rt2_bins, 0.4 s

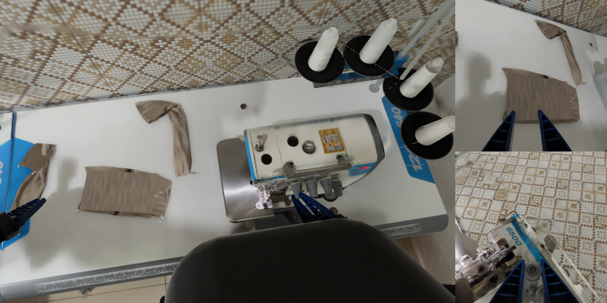R 232 -171 192, 76 55 34, 1 -54 84, 18. L 319 424 149, 62 -51 -60, -20 -84 51, 24. Camera 137 4 846, 33 -5 -94, -15 -99 0

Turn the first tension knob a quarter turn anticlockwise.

0 128 128 129 52 131 132 242 128 128 128 128 128 128 193
